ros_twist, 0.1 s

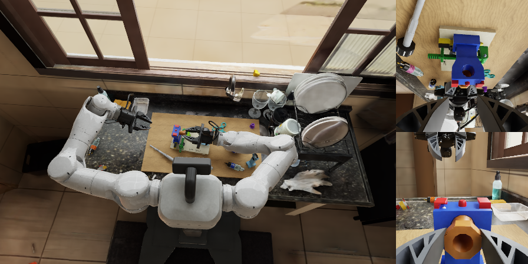R 389 62 113, 13 99 0, 99 -13 -1, 32. L 384 247 201, 1 -79 -61, 100 1 1, 37. Camera -178 -25 1209, 47 2 -88, 6 -100 1

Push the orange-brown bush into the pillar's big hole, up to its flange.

right_twist: {linear: {x: 0.002, y: 0.013, z: 0.001}, angular: {x: 0.00, y: 0.00, z: 0.00}}
right_gripper: {position: 0.000}
left_twist: {linear: {x: 0.000, y: 0.000, z: 0.000}, angular: {x: 0.00, y: 0.00, z: 0.00}}
left_gripper: {position: 0.038}
